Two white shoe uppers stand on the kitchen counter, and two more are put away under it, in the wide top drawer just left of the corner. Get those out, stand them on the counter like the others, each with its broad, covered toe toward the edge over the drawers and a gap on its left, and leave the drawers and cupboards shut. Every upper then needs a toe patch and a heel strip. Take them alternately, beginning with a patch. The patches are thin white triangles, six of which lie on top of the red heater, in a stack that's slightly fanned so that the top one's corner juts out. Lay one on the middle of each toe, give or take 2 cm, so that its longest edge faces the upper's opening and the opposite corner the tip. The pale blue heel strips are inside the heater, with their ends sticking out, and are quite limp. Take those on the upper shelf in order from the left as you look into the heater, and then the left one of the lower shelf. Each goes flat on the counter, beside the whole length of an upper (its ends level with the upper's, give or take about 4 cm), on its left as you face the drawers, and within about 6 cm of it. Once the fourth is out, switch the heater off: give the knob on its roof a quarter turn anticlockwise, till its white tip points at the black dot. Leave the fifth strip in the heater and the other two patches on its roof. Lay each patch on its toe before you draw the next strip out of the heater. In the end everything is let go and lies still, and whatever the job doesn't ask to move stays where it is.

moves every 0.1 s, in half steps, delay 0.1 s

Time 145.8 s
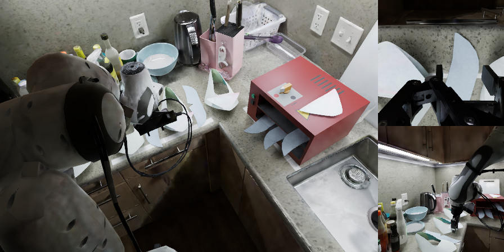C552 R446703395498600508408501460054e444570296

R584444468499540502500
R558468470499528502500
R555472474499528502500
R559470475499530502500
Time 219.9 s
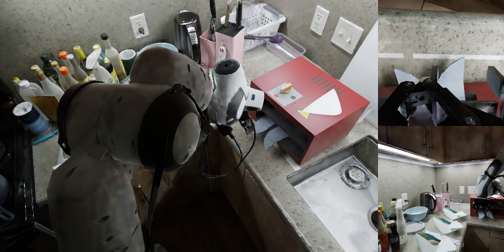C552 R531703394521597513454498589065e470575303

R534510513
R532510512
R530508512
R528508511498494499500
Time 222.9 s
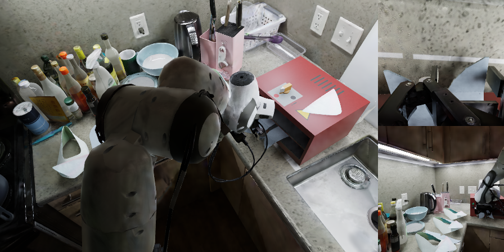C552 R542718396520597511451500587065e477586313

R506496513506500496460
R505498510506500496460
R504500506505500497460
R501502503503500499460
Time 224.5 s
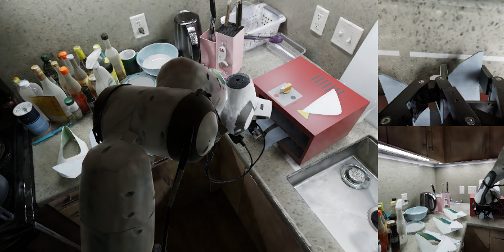C552 R539718397521597514451498587044e476585312

R438436452
R437422448
R438398446
R436380445
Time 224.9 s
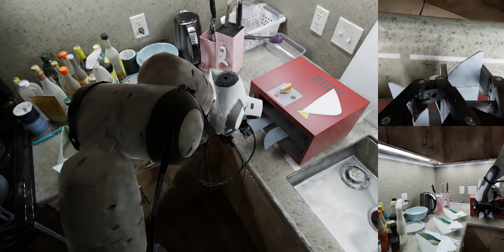C552 R531712393521597514451498587044e471578307

R445364449
R455356452
R471354459
R482354465
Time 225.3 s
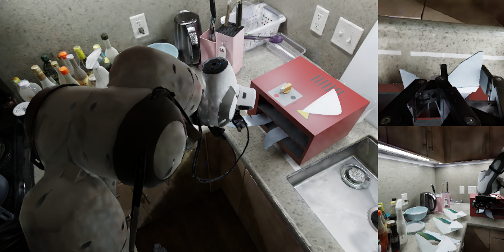C552 R523693390522596516450497587043e466567293

R493356470
R497360476
R502358482
R504358487494502498490
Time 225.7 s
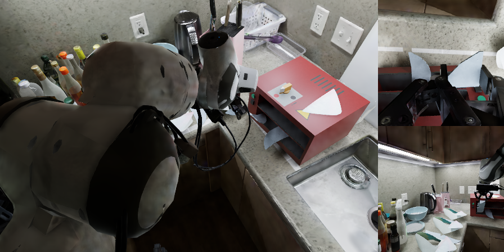C552 R522675388521596516450496587043e465561281

R506360489494502498490
R508360490494502498490
R506400489494502498490
R506440489492502498490
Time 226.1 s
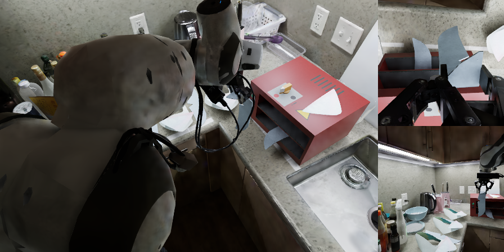C552 R522653388521596517451495587043e465559272

R504474489492502498490
R503492490492500498490
R503496490492500498490
R503494490492500498490
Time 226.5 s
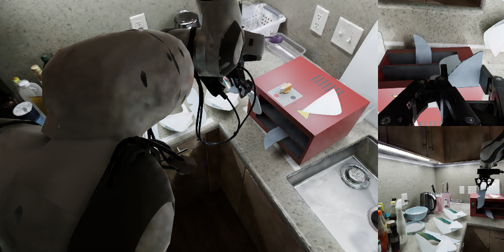C552 R523648388521596517451495587043e464558269

R504494495494502498490
R505492497
R504494501
hold
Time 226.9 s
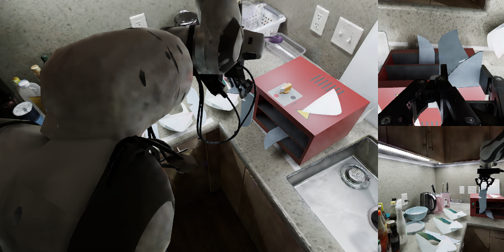C552 R523648387521597514451498587043e464558269

hold
hold
R502504501
hold
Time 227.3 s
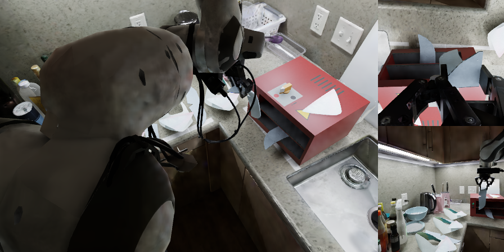C552 R523647387521597514451498587043e464558270

hold
hold
hold
hold
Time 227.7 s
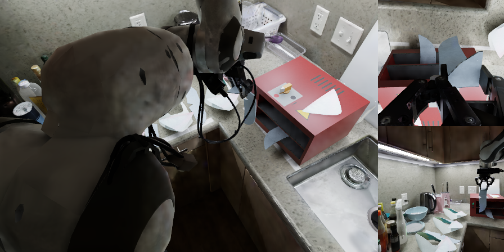C552 R523648387522597513452499587043e464558270

hold
hold
hold
hold
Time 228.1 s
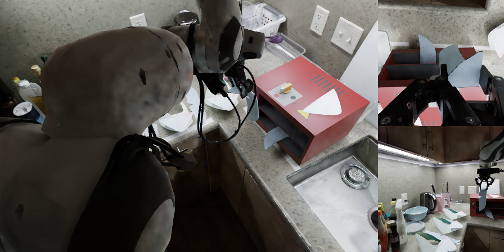C552 R523648387522597514452499587043e464558270

hold
hold
hold
hold
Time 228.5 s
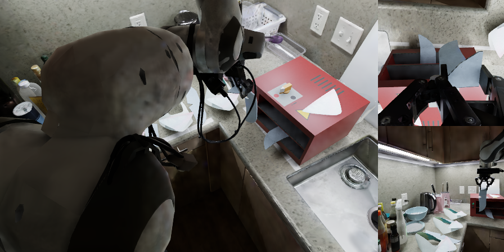C552 R523648387522597514452499587043e464558270

hold
hold
hold
hold
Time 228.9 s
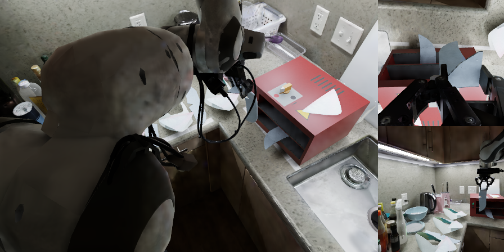C552 R523648387522597514452499587043e464558270

hold
hold
hold
hold
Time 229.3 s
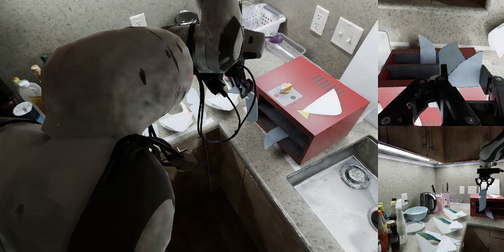C552 R523648387522597514452499587043e464558270

hold
hold
hold
hold
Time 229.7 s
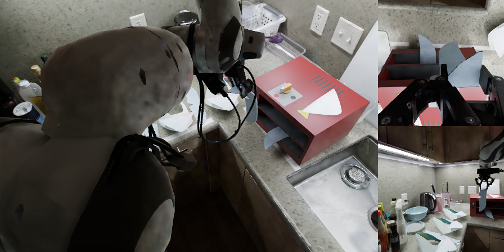C552 R523648387522597514452499587043e464558270

hold
hold
hold
hold
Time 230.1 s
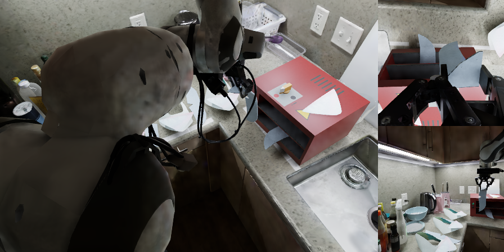C552 R523647387522597514452498587043e464558270

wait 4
R476500496499494502490
R454500491497488501490
R425502486497482501490
R403500481497478503490
R394498476497476503490
R394496472497474503490
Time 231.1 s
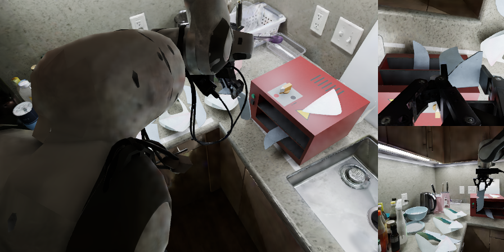C552 R514648387520597514446498584043e464558267

R395494466497474503490
R396496464497474503490
R399496463495474503490
R399498463495474503490
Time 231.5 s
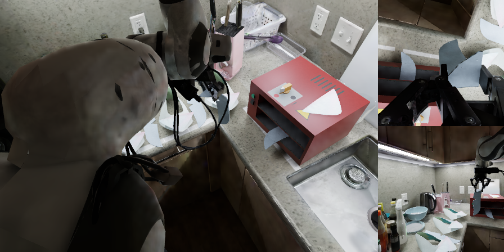C552 R499648385516597516437497577043e463557261

R399498463495474503490
R399498463495474503490
R399498463493474502490
R399498463493474502490
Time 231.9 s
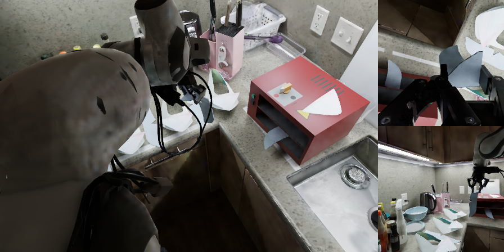C552 R485648383513598518428497569043e462556256

R397498462492474504490
R397498462492474504490
R397498462492474506490
R397498462492474506490
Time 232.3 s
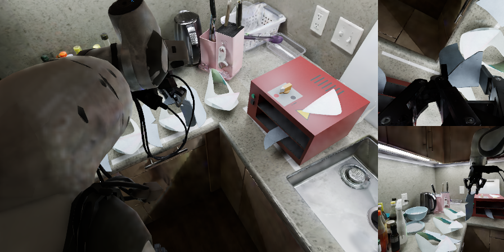C552 R470648380510598518420497560043e461556252

R397498462494476506490
R397498462494476506490
R397498462492476506490
R399498463492474506490
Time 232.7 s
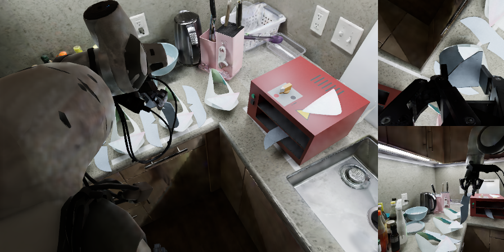C552 R455648378507598518414496550043e461556250

R399498463492474504490
R400500463492474504490
R400500463492476504490
R400500463492476506490
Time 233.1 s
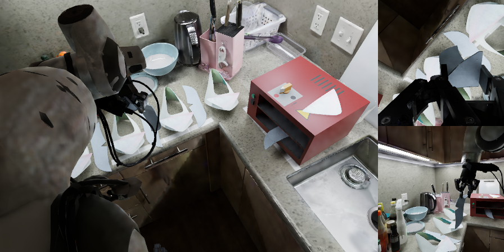C552 R441648375503598518408496540043e461556249

R400498463492476506490
R400498463491474503490
R402498464491474503490
R401498468491474503490
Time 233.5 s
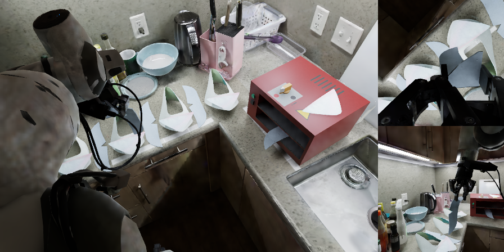C552 R426648372499599517404494529043e460556249

R400498470491476503490
R401498474491476503490
R398500477491476503490
R397500479491474503490
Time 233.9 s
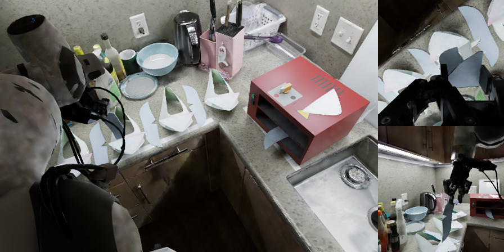C552 R412648368496599516402493517043e459556250

R397500481491474503490
R396500483491474501490
R396500483491476501490
R396500483489476501490
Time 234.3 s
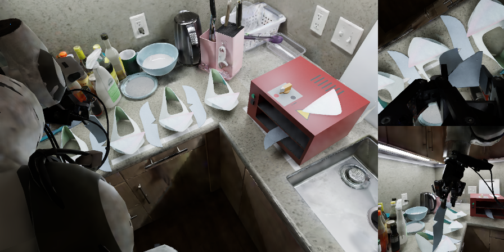C552 R398648365492599514401491506043e457556253

R394500482489474503490
R396500483489474503490
R396500483489474503490
R397500481489474501490
